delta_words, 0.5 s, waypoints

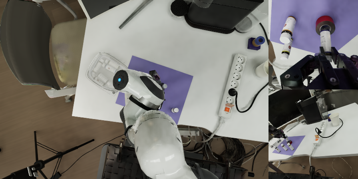R 115 1059 121, 49 87 3, -9 1 100, 21. Camera 1159, -1 99 10, 100 1 0

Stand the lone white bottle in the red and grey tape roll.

R left 1 down 4 away 3 tipaway 1 ccw 1 close 21
